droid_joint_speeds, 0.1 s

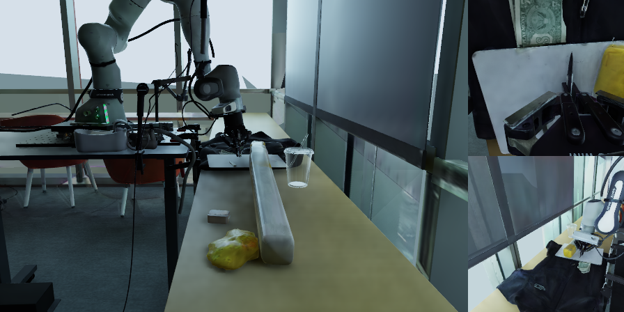R joints -12 41 1 -130 -14 180 89, 527 -75 47, 15 -1 -99, 99 8 14, 9. Camera 512 -1566 365, 0 98 -22, 100 0 0

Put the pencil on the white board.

[0.00, 0.00, 0.00, -0.01, 0.00, 0.00, 0.00, 1.00]
